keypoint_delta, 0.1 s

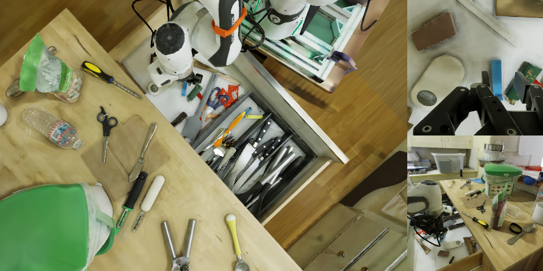R -68 916 225, 2 100 -3, 96 -3 -27, 37. Camera 771, 0 100 3, 100 0 0

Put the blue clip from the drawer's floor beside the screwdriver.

R501504506504499489497499499
